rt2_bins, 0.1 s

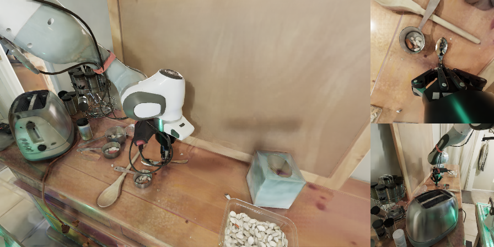R 490 -303 15, -2 7 -100, 82 57 2, 6. Camera 78 -565 528, 75 34 -57, 44 -89 6

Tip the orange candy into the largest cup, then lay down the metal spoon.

0 128 128 128 128 128 128 254
